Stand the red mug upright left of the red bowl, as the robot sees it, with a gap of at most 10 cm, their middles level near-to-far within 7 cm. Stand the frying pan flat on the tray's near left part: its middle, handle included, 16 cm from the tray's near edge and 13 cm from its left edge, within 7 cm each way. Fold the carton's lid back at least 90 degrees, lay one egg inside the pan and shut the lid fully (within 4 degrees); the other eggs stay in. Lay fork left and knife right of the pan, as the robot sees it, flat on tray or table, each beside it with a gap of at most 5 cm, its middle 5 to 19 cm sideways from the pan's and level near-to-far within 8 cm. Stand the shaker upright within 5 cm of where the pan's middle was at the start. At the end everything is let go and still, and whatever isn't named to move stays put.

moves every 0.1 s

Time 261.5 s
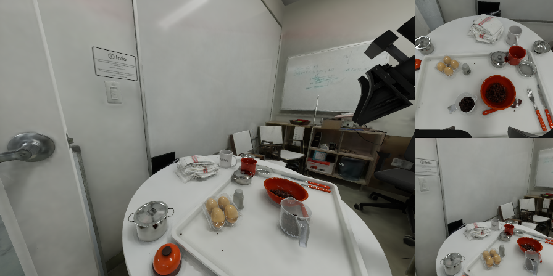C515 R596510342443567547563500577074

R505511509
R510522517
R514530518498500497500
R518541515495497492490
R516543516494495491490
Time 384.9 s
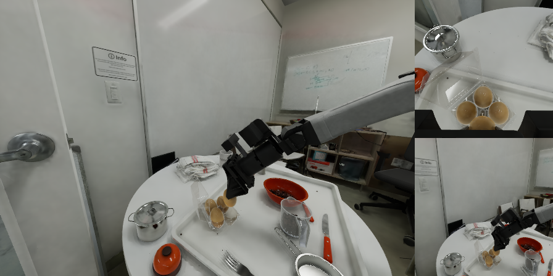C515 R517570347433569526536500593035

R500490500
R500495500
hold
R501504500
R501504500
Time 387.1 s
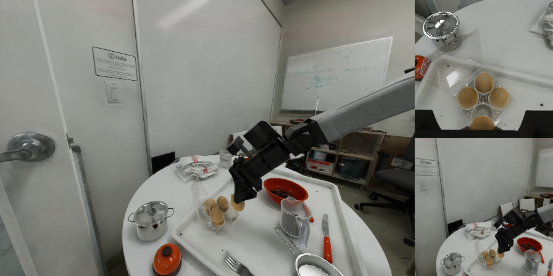C515 R524572344437574524536500593035

R521467472500497501500
R511471477501497502500
R513479476501497501500
R520488473500496498500
R518491477500497498500
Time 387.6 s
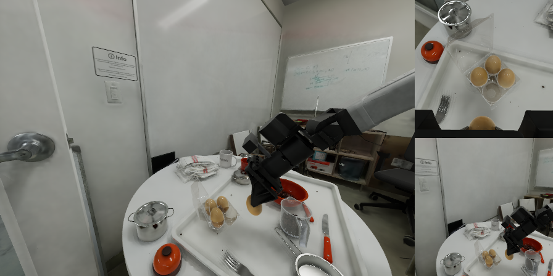C515 R533568335440577521533500595035

R517491476499498495500
R521492474497500491500
R527494470496501487500
R526495469496502487500
R520493476497503490500
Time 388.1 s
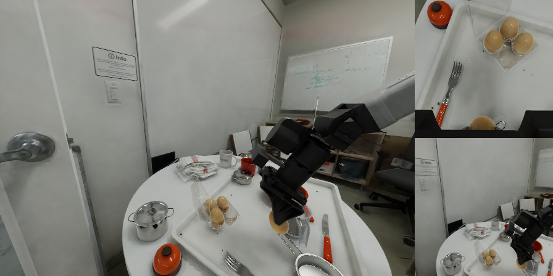C515 R545572323457589512531502595035

R519492478498503490500
R521492478498504488500
R515490481499503491500
R510490481499503493500
R509491483499503493500
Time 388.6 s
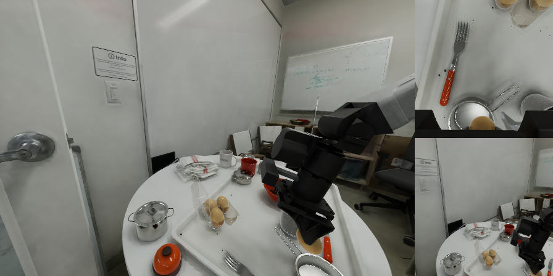C515 R558573313478597506533502594035

R510493484499503493500
R505495487500503495500
R503496489501502496500
R502498491501502496500
R501499492501501497500
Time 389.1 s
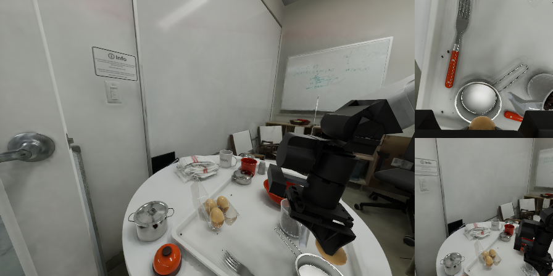C515 R563573308488599502535502594035

R500501494501501497500
R501502494501501497500
R501503494501501497500
R501504493501501497500
R502505493501501497500
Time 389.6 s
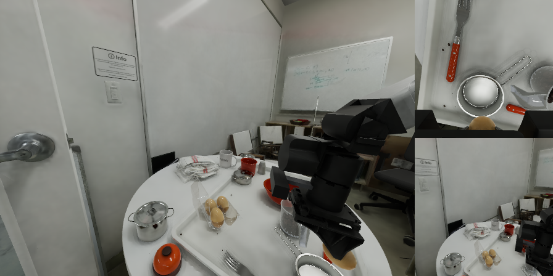C515 R565572306492600501536502593035

R500505495
R499504497
R499504498
R499504498
R498504498
R498504499
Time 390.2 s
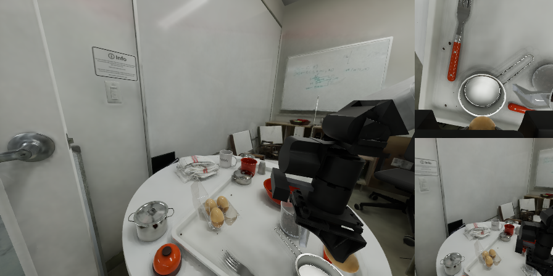C515 R565573305493600501537501593035

R498503499
R498501501
R498499502
R498499502
hold
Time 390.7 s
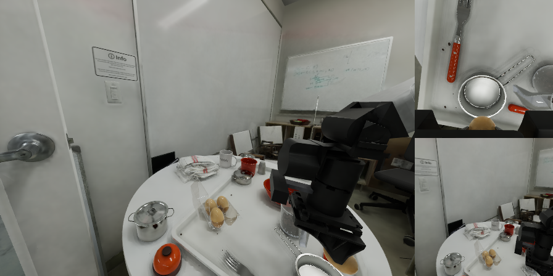C515 R565573305493600503537500593035

hold
hold
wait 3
R497508501
R494515502
R492521503
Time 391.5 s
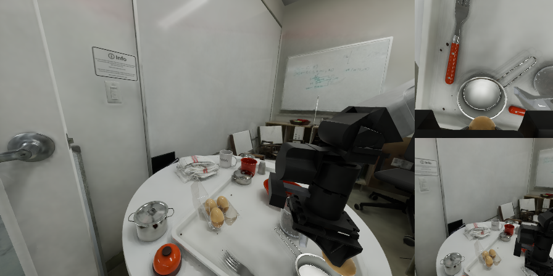C515 R565576305495600503537500593035

R490523504
R491514503
R493511503
R493510502
R493508502
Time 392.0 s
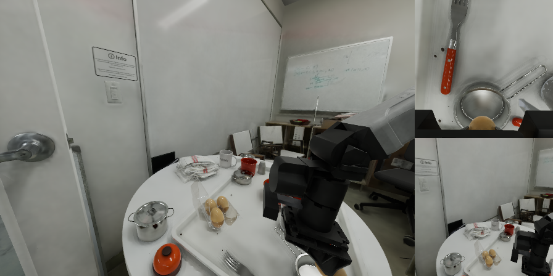C515 R563583305495600503537499593035

R496509502
R495508502
R495505502
R496506502
R495506502
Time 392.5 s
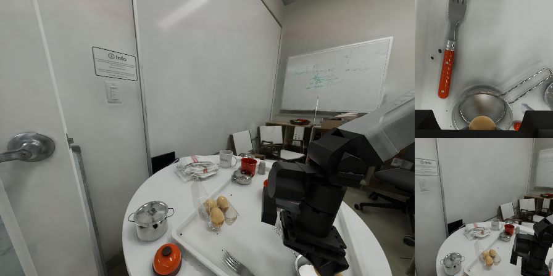C515 R562585305495600503537499593035

R496507502
R497508502
R496506502
R496506501
R497504501
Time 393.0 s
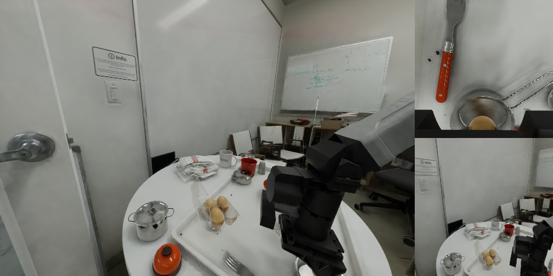C515 R562588305495600502537499593035

R497503502
R497501502
R497501502
R497501501
R497501501
R498501501
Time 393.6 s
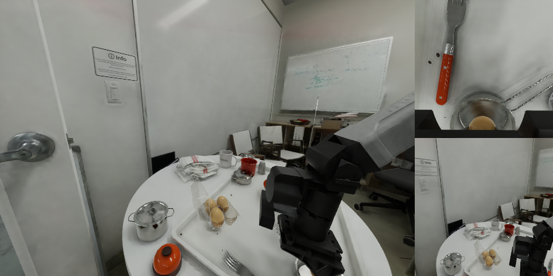C515 R561588306494600503537500593035

hold
hold
hold
hold
hold
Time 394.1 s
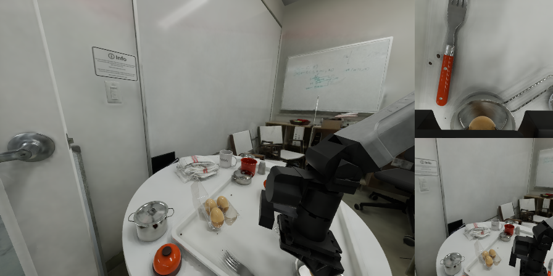C515 R561588306493600503537500593035

R501501500500499499518
R501501499499499499518
R501500500499499499511
hold
hold
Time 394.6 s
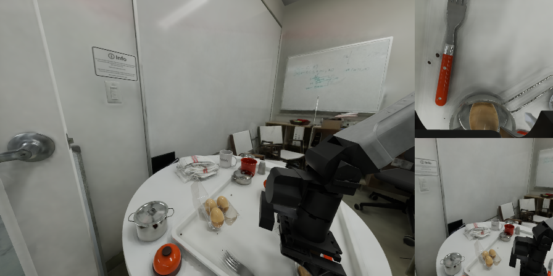C515 R561589306494600503536500593052

hold
hold
R499492500
R499485500
R496472501502500502500
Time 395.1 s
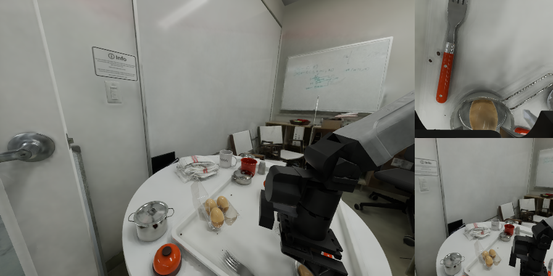C515 R562587306496600502536499593052

R492459502504499504500
R480457505510496509500
R466455510517494516500
R459459512522491518507
R459464513525490517507
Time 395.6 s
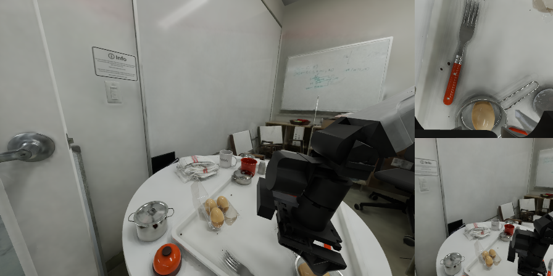C515 R555579307487598514530490595057

R461467516526491516507
R463468519526492516500
R464466519526492516505
R466465519526492514500
R470466517526491513505
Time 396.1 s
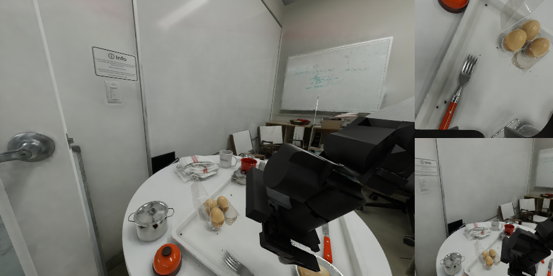C515 R539575312464585538522468592065

R471468516526491512500
R475471515526492511505
R478474515526492509500
R480477515526493508500
R481482514526493507500
